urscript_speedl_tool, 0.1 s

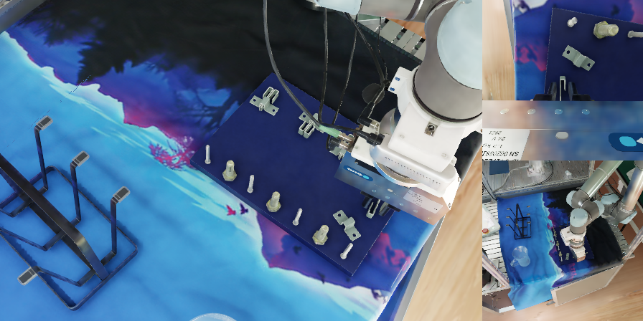R 238 683 315, 0 100 0, -88 0 47, 18. Camera 725, 5 87 49, 100 -5 0

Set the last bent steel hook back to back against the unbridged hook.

speedl(in_tool([0.003, 0.000, 0.023, 0.00, 0.00, 0.00]), a=5)
rq_move(208)
